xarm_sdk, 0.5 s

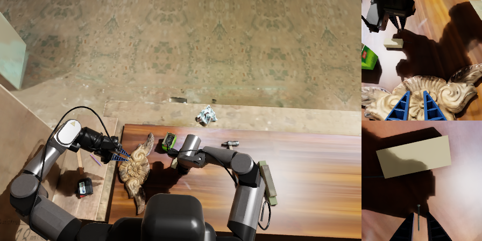R 361 -77 46, -4 0 -100, 89 -46 -4, 14. L 353 207 226, -16 -75 -64, -98 21 0, 15. Camera 53 -37 1326, 41 1 -91, 6 -100 2
right.set_servo_cartesian([361.1, -77.1, 46.1, -177.9, 1.1, 62.9])
right.set_gripper_position(122)
left.set_servo_cartesian([352.8, 207.0, 226.4, -179.7, -50.1, -102.2])
left.set_gripper_position(126)

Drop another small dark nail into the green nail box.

right.set_servo_cartesian([359.1, -76.3, 44.5, -177.5, 1.3, 62.7])
right.set_gripper_position(0)
left.set_servo_cartesian([352.8, 207.1, 226.2, -179.7, -50.1, -102.2])
left.set_gripper_position(131)
